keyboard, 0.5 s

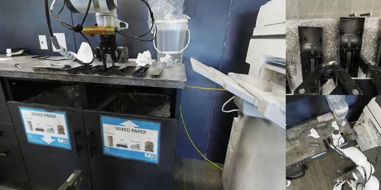R -155 130 752, -1 100 0, -97 -1 26, 43. Camera 149, 0 33 94, 100 -1 0

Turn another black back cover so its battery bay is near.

> r37 q17 x40
